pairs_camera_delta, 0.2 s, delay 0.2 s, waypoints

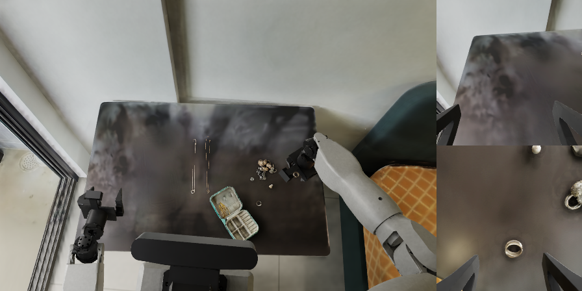R 294 101 1320, -10 49 87, -58 -74 35, 58. L -366 149 1165, 5 -70 72, 100 8 2, 89. Camera 1276, 1 -44 -90

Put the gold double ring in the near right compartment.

R: position x=-1 y=+2 z=+8 rotation rx=+0.7 ry=-0.1 rz=+0.0 grip=-1 | L: position x=+0 y=+0 z=+0 rotation rx=-0.2 ry=+0.0 rz=+0.0
